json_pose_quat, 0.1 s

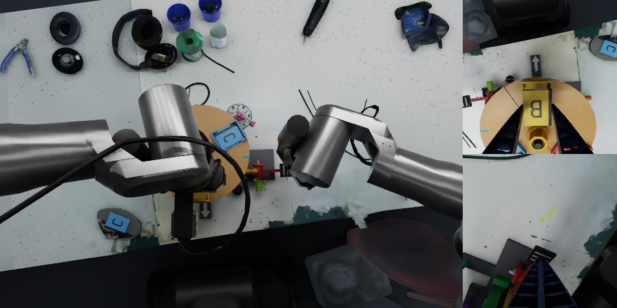R 320 -206 81, 0 2 -100, -90 -43 -1, 0. L 300 11 190, -16 2 -99, 13 99 0, 39. Camera 241 -57 859, 17 -2 -99, -11 -99 0
{"right": {"position": [0.320, -0.206, 0.081], "rotation": [0.006, -0.846, 0.534, 0.004], "gripper": 0.000}, "left": {"position": [0.300, 0.011, 0.190], "rotation": [0.078, -0.063, -0.995, -0.003], "gripper": 0.039}}

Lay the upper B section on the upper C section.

{"left": {"position": [0.297, 0.018, 0.191], "rotation": [0.079, -0.050, -0.996, -0.002], "gripper": 0.033}}
